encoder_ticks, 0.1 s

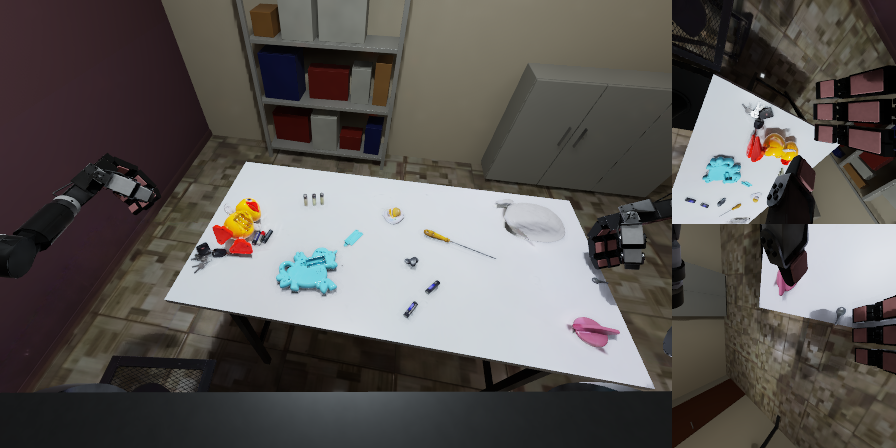R joints 141 -56 -63 -69 12 103 -48, 486 -724 123, -16 61 -78, 11 -77 -63, 103, tips -35 86 166, 27 193 213, 24 220 190, 26 242 161. L joints 58 51 93 101 -19 -55 128, 643 480 200, 66 -75 -3, -50 -46 73, 50, tips -24 -98 157, -28 -149 164, -33 -170 139, -32 -188 111. Torso joints 13. Base. Camera 111 2 738, 64 0 -77, 0 -100 0
3650,1415,1332,1265,2185,3220,1504,103,-35,86,166,27,193,213,24,220,190,26,242,161,2704,2628,3111,3194,1832,1419,3504,50,-24,-98,157,-28,-149,164,-33,-170,139,-32,-188,111,13,0,0,2048

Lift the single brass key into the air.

3635,1415,1338,1246,2193,3228,1506,102,-35,86,166,27,192,212,24,219,189,26,242,161,2704,2628,3111,3195,1832,1419,3504,49,-24,-98,158,-28,-149,164,-33,-170,139,-32,-188,111,13,0,0,2048
